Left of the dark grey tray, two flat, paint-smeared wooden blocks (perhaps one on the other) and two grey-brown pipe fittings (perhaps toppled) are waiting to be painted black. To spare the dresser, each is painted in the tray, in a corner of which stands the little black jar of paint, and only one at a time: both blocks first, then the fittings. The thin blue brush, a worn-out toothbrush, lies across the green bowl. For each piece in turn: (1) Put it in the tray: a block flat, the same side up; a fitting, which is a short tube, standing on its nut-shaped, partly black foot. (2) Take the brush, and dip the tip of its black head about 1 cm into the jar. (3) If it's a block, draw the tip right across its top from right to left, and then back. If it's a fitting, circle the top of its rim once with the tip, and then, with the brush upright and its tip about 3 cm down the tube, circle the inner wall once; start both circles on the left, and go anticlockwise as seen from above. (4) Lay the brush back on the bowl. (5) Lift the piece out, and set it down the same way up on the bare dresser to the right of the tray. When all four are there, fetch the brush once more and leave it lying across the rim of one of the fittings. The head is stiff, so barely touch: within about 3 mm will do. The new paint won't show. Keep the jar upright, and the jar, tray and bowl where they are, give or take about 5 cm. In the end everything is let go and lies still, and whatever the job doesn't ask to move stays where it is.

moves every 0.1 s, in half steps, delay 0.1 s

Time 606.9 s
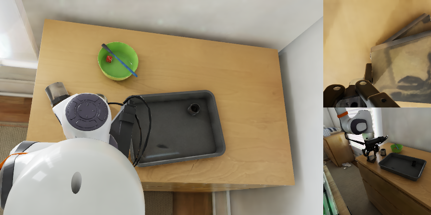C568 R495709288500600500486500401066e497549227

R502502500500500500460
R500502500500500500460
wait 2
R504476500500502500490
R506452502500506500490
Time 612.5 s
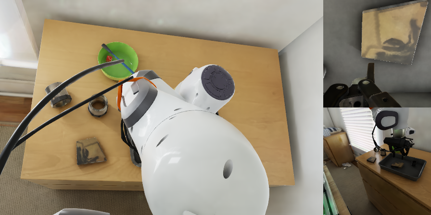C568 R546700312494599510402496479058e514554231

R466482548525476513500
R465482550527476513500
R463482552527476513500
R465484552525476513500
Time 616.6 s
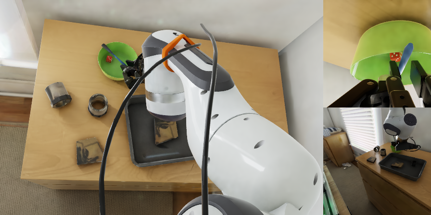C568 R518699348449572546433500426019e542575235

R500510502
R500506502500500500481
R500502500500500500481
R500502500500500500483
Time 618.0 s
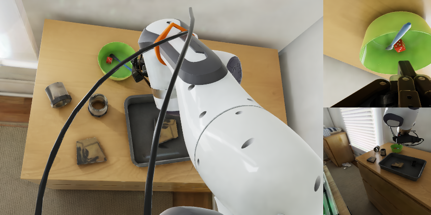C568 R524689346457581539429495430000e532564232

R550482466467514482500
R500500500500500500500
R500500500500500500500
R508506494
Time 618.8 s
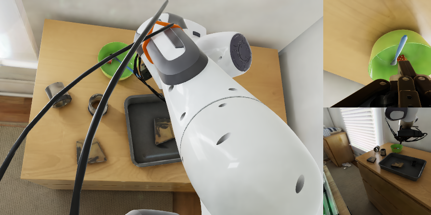C568 R530686342465589530424492435000e525559232

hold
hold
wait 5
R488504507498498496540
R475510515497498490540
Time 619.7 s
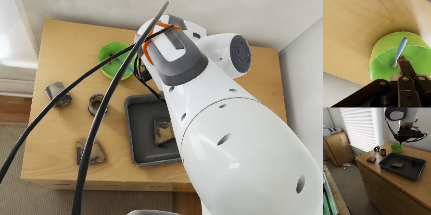C568 R530686342466589530424492435001e525560232

R469512520495498486540
R477512517495498488540
R489510511496498492532
R500506506498498496523
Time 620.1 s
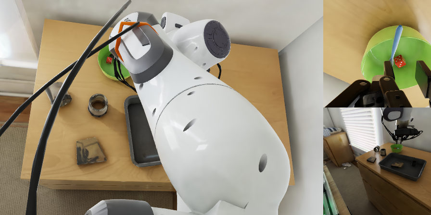C568 R524688345471592527425496434030e521560235

R494506508498500496514
R492506510498500494505
R490506509498498494500
R490508509498498494500
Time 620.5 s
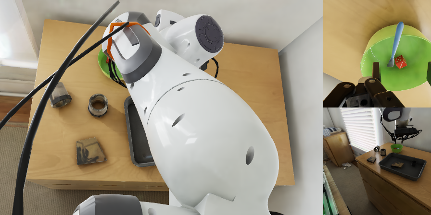C568 R522688346474593526426498433053e519561236

R496506508496500494500
R496506508
R496504506
R504502502
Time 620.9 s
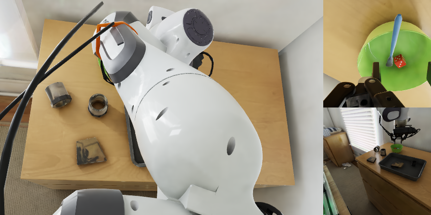C568 R520689347477594525426499433053e517561237

R504502500
hold
hold
R498526506500498498466
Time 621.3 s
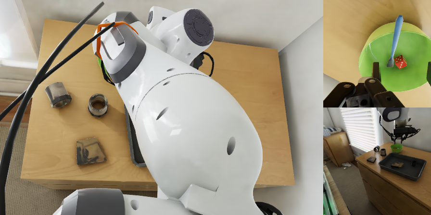C568 R521689347477594524426499433053e517562238

R497544512500498498466
R499540512500500498469
R499530510500500500479
R500520506500500500488
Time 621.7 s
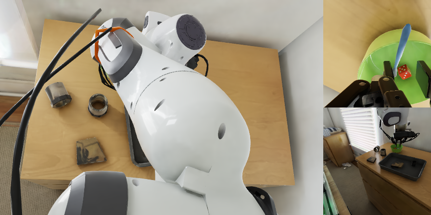C568 R520697349478594524426500432026e518566241

R498528504
R498524506
R498514506
R498512504
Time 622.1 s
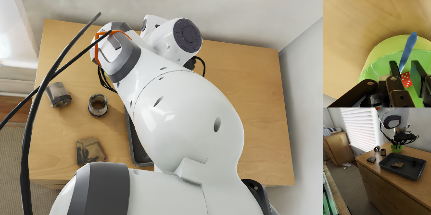C568 R520701349478595524426500433019e518569243

R500516502
R500516504
R500514504
R500510504
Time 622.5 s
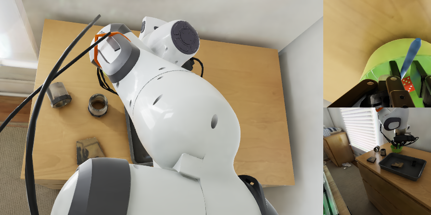C568 R519704350478595524426500433019e518571245

R500506502500500498481
R500500502500500498481
R500500500500500500483
R502500500500500500492
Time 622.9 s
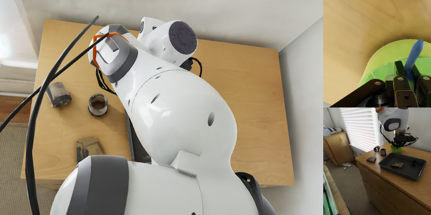C568 R519705350478595524426500432007e518572245

R502500500500500500493
R498500500500500500493
hold
hold
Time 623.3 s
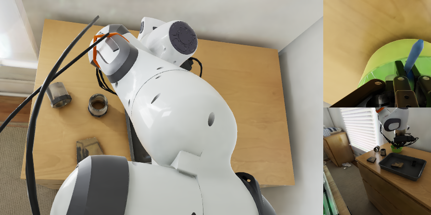C568 R519705350478595524426500432007e518572245

hold
R504476496
R508450494496502498493
R517438487490504495493
R521448483486506493493
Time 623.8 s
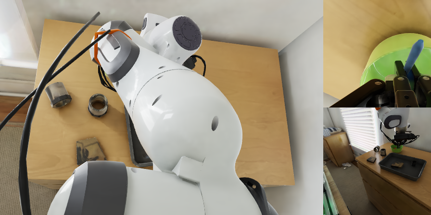C568 R521699350479595523426500433007e517569243

R531468478484510491493
R541474474480512491493
R550474468477512489493
R554478467473514487493
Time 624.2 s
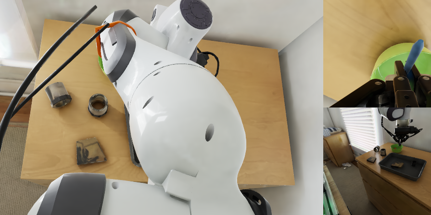C568 R528691345486598512421496439007e514564241

R556484467473516485493
R556482469473516485493
R556482469473516487493
R556482467473514487493
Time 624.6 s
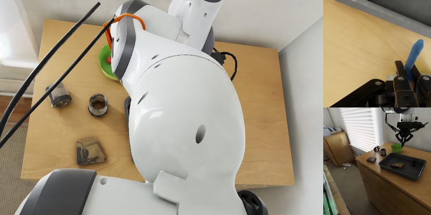C568 R539687337496600494414493450007e512564241

R556482469473514487493
R556482469473516487493
R551482473475514487493
R543486478481512489493
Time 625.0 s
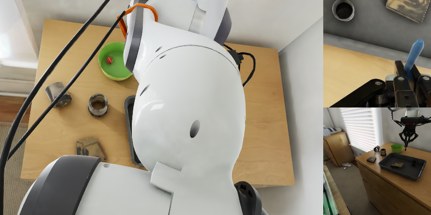C568 R551684330503597474408493461007e512568244

R531488484484510491493
R516494491490504495493
R516494493492502496493
R516494491492504496493
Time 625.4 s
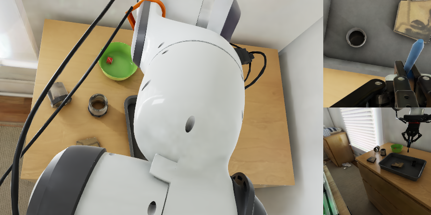C568 R556682327506594465406494467007e513571246

R519492489490506495493
R514494495492504498493
R512496495494502498493
R512496495494504496493
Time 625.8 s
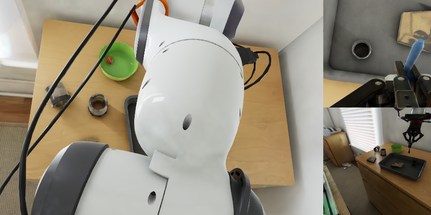C568 R560681324507591459405495471007e514574248

R512494493494504496493
R510496497494502498493
R506498498
hold
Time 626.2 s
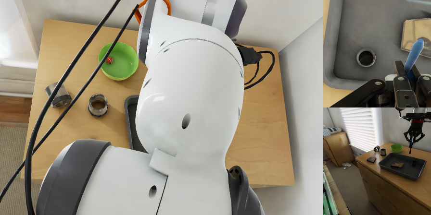C568 R562680323508589456404495473007e514576249

hold
hold
R525498487490506493493
R547496476479512489493
R557498475477514489493
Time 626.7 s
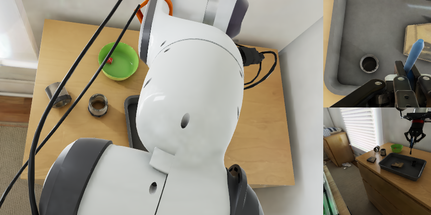C568 R565679321509587451403497476007e515579250

R545500484480512491493
R535494486484510493493
R516494495492504496493
R506510502
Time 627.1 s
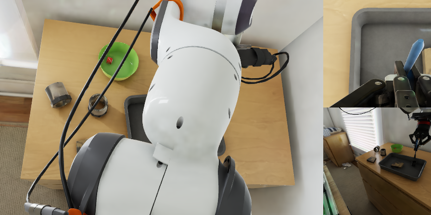C568 R573679317510579440401500484007e519591254

R498518500
R500520498
R502518500
R500516502
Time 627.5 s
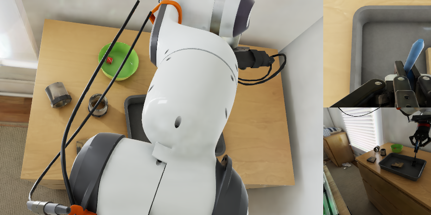C568 R574682317510579439401501484007e519593255

R500516502
R500516502
R502512502
R500506502
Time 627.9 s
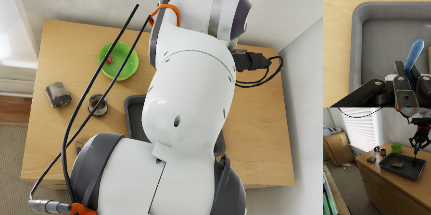C568 R574685317511579439401501484007e520595255

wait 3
R500506502
R500510502
R500512500
R500512500
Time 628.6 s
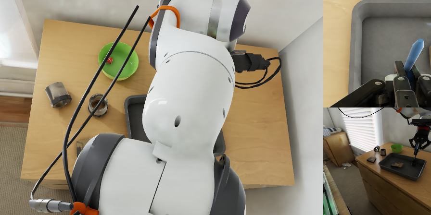C568 R574687317511579439401501484007e520596255

R498510502
R498510500
R500512500
R500510500
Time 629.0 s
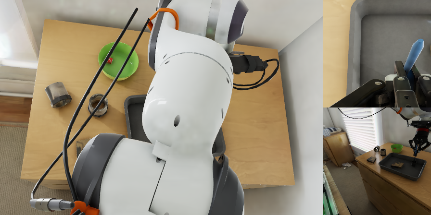C568 R574689317511579439401501484007e520596255

R500514500
R500500500
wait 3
R500476500
R498452498
R489446487496502502493
R479464479492500502493
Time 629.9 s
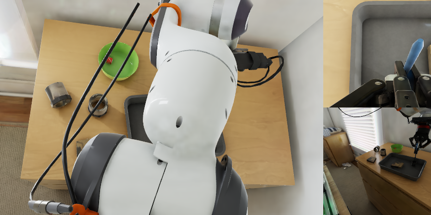C568 R573683317510579440401501484007e519593255

R468496466488500499493
R460506460488500497493
R456506456486500497493
R464504462488498495493
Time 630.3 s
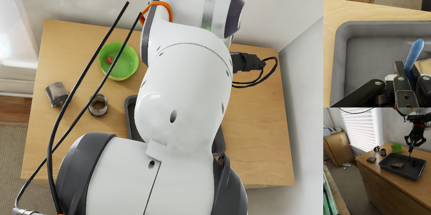C568 R566681310509574433401499485007e516588254

R477504475492500498493
R483508481494500498493
R489510481
R485516481494500500493
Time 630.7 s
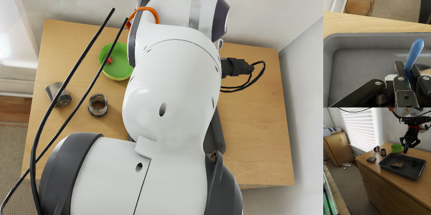C568 R561682305511570429401500485007e513585253

R490508492
R498506498
R502510498
R500516498
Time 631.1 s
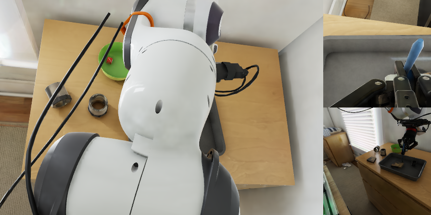C568 R559684303511569428401500485007e512584253

R498518498
R498514500
R500512500
R500508500
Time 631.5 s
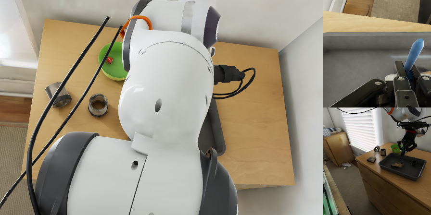C568 R559688302511568428401500485007e512585254

R500504500
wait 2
R500502500
R500506500
R500510500
R502512500
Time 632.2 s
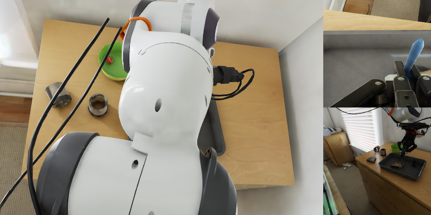C568 R559689302511569428401500485007e512586254

R502510500
R500508502
R500512502
R500500500
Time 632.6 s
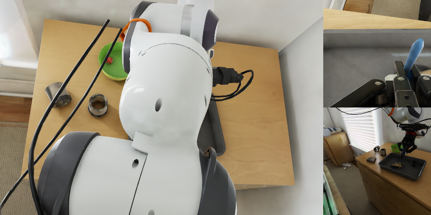C568 R559690302511568428401500485007e512587254

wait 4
R500498500
hold
R490498499
R480498499
R466498498
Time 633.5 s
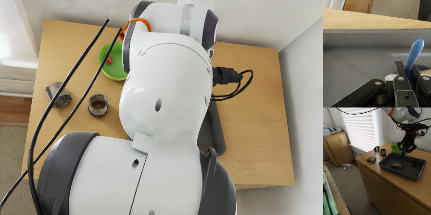C568 R558690302511568428401500485007e512586254

R460498498
R458500498
R460500498
R462500498
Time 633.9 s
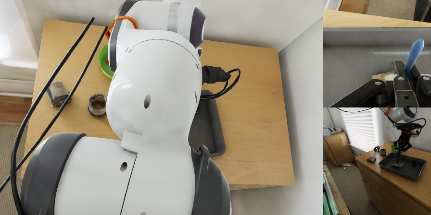C568 R550690302511568428401500485007e509583254

R464500498
R474500499
R480500499
R500500500
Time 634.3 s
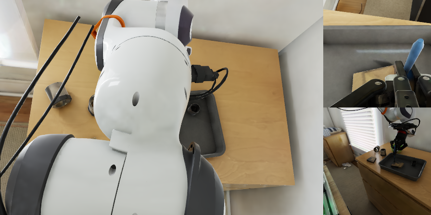C568 R543690302511568428401500485007e507581253

R512498501
R528498501
R536500502
R542502504
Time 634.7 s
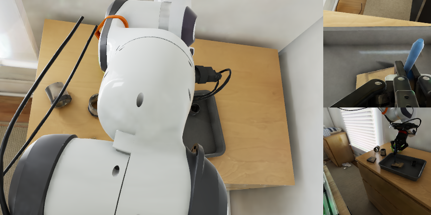C568 R546689302511569428401500485007e508581253

R544500504
R542498504
R538498502
R524500501
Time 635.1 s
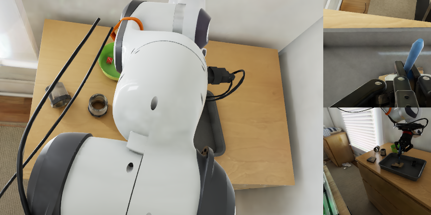C568 R554690302511569428401500485007e511584254

R520498503
R518498503
R518498501
R514500501
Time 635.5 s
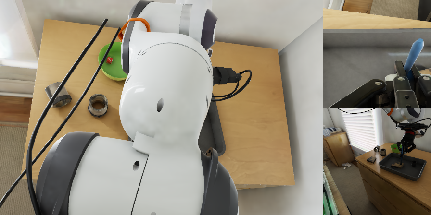C568 R558690302511569428401500485007e512585254

R510498503
R506488502
R504478500
R502482500
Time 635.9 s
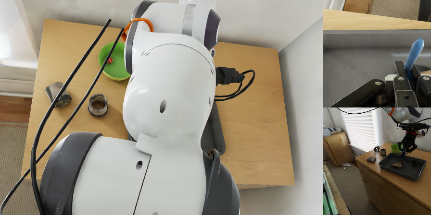C568 R560689302511569428401500485007e513586254

R502492500
hold
hold
hold
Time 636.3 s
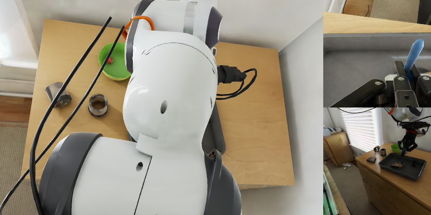C568 R560687302511569428401500485007e513584253

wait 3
R496488504514500501493
R492476510530500504493
R479470513540500506493
R471476517538500508493
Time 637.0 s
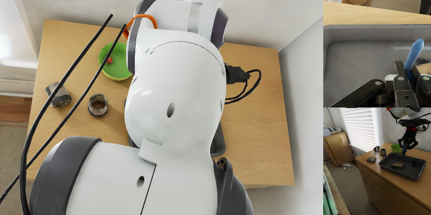C568 R559684305510578438401500484007e512576249

R462498530536500506493
R456502540536502506493
R452496544538502506493
R450494544536500506493
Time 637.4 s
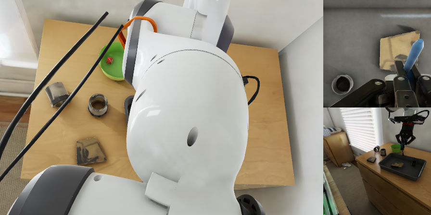C568 R552681313507592461401500484007e510562240

R452498544536500506493
R450500545536502508493
R452498546536502508493
R452496546536500506493
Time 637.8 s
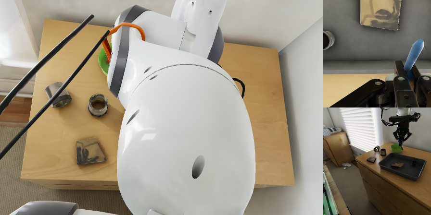C568 R542680323502599486401500484007e508555234

R452500546536500506493
R452506544536500506493
R456512544536500506493
R454516544536500506493
